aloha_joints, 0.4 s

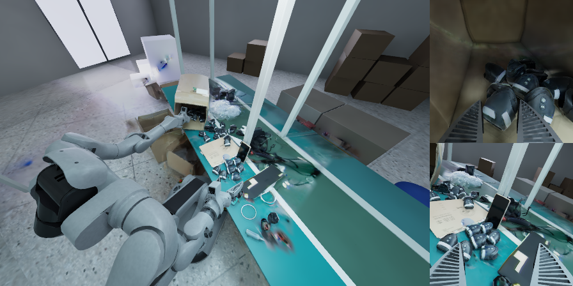R joints -156 5 4 -166 -21 -23 16, 356 -255 186, 92 1 -40, 14 -94 31, 119. L joints 46 12 11 -54 -24 32 31, 821 414 70, 75 43 -50, 41 -90 -15, 59. Camera -2 -358 871, 59 33 -73, 50 -87 1
[0.803, 0.208, 0.199, -0.943, -0.415, 0.551, 0.544, 0.49, -2.729, 0.090, 0.077, -2.903, -0.374, -0.406, 0.285, 0.99]

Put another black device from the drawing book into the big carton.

[0.782, 0.208, 0.203, -0.908, -0.411, 0.534, 0.533, 0.46, -2.729, 0.090, 0.077, -2.903, -0.374, -0.406, 0.285, 0.99]
